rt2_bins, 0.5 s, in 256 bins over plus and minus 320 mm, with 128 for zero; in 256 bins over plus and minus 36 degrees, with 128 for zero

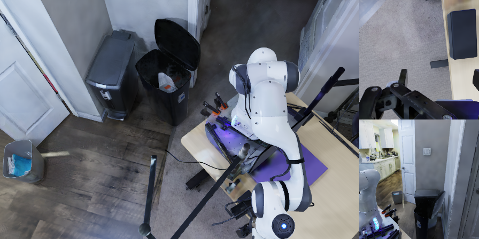R -408 426 255, 17 -5 -98, -17 -98 2, 88. Camera -367 740 1510, 35 -28 -89, -64 -77 -1

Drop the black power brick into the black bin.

0 130 99 97 130 121 146 0
